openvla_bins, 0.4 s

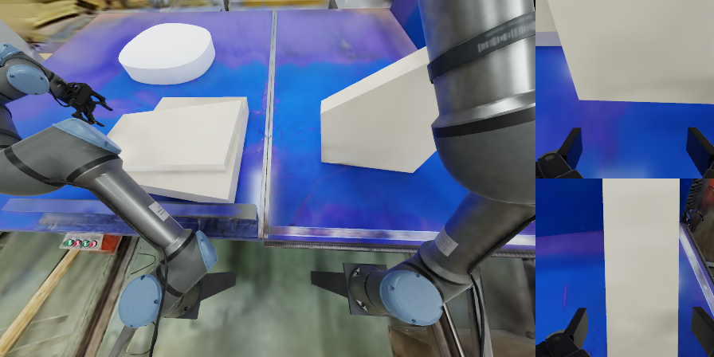R 444 -353 404, 75 41 51, -17 87 -46, 87. L -774 -291 817, 21 34 92, -14 94 -32, 87. Camera 749, -3 -47 -88

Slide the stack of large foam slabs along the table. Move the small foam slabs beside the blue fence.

141 139 139 126 126 129 255 130 142 152 128 128 128 255
